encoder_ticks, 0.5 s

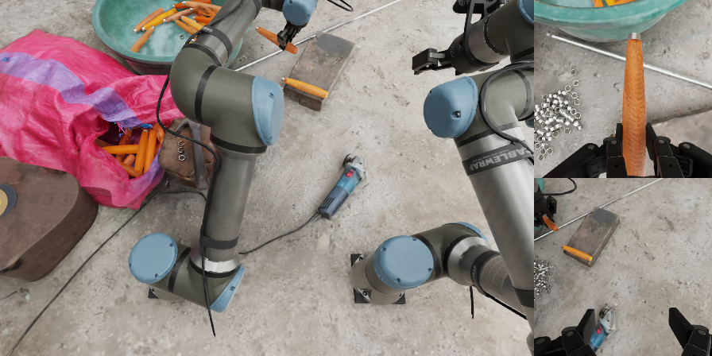R joints -73 -54 -111 -77 83 15, 376 -349 433, 50 1 -87, 0 -100 -1, 88. L joints -109 -132 -53 -81 106 -71, 731 -24 201, 17 25 -95, 79 -61 -2, 28. Camera -176 16 977, 45 1 -89, 2 -100 -1
1219,1436,787,1167,2995,2221,88,811,542,1446,1123,3253,1236,28

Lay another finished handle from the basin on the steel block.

1219,1436,787,1167,2995,2221,88,708,458,1464,1138,3251,1015,0
